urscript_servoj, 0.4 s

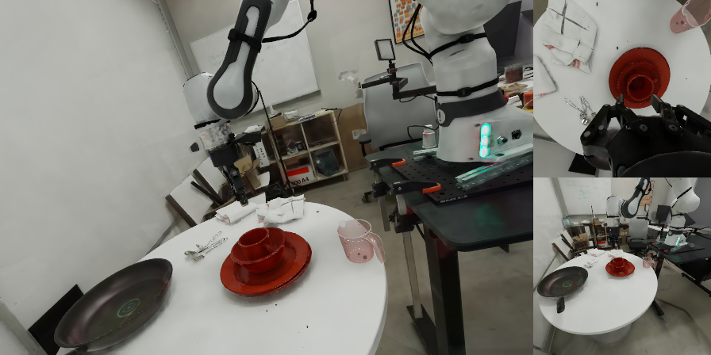R joints -11 30 11 -115 -4 143 -22, 598 20 199, -3 6 -100, -42 90 7, 60. Camera 381 672 455, 18 -94 -30, -95 -9 -31
servoj([-0.1837, 0.5244, 0.1993, -2.0085, -0.0782, 2.5006, -0.3770])
rq_move(81)

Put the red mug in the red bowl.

halt
